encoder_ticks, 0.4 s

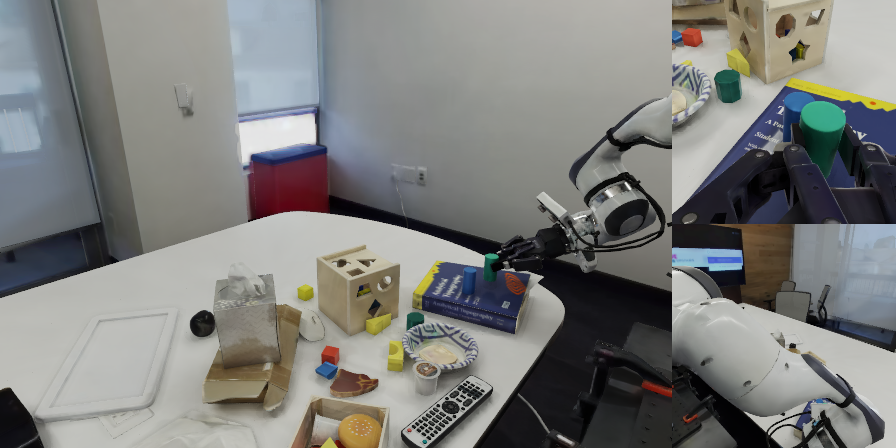R joints -77 70 19 -81 52 115 36, 486 -438 117, 74 55 -39, 60 -80 1, 30. Camera 154 534 599, 60 -71 -36, -77 -64 -2
1177,2844,2264,1132,2644,3362,2460,30

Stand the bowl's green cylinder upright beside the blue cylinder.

1191,2896,2260,1176,2632,3351,2460,0
